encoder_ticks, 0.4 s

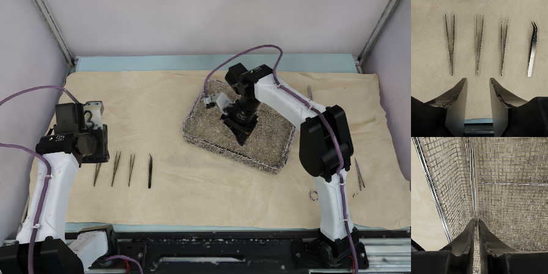R joints 31 124 107 -71 -18 -31, 329 -72 78, -11 28 -95, 87 -44 -23, 4. L joints 8 62 52 -48 4 6, 245 330 140, 54 -1 -84, 1 -100 2, 25. Camera -174 27 934, 52 1 -86, 0 -100 -1
2398,3458,3263,1245,1848,1693,4,2135,2755,2637,1498,2089,2114,25

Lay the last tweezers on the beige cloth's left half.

2379,3465,3360,1110,1845,1665,0,2135,2755,2637,1498,2089,2114,26
